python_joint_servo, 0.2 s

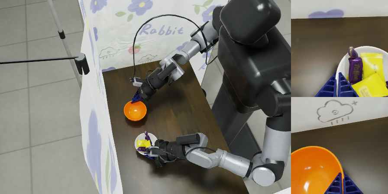R joints -10 -28 26 -111 0 51 -42, 461 -165 84, 80 13 -58, 1 -98 -19, 4. L joints -16 38 -32 -104 15 40 47, 464 128 69, 73 -32 -60, -23 -95 23, 5. Camera 574 544 1282, -13 -51 -85, -97 26 0
right.servo_j([-0.180, -0.496, 0.461, -1.941, 0.008, 0.886, -0.734])
right.gripper.move(0.004)
left.servo_j([-0.286, 0.659, -0.564, -1.818, 0.256, 0.693, 0.823])
left.gripper.move(0.005)

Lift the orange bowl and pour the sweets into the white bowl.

right.servo_j([-0.176, -0.488, 0.459, -1.889, -0.014, 0.837, -0.725])
right.gripper.move(0.000)
left.servo_j([-0.280, 0.652, -0.565, -1.799, 0.248, 0.669, 0.827])
left.gripper.move(0.000)
